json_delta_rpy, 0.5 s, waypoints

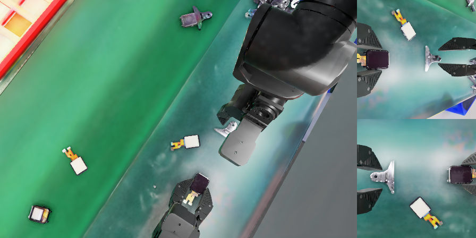R 315 -69 48, 1 7 -100, 100 1 1, 33. L 305 113 33, 0 -67 -74, -100 -1 0, 37. Camera 366 102 707, 10 -16 -98, -84 -54 0

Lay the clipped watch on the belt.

{"right": {"position": {"x": -4.1, "y": -4.5, "z": 2.1}, "rotation": {"roll": 22.0, "pitch": 0.5, "yaw": -0.3}, "grip": 0.32}, "left": {"position": {"x": 4.7, "y": -71.8, "z": 6.2}, "rotation": {"roll": 6.2, "pitch": 0.2, "yaw": -0.5}, "grip": 0.25}}
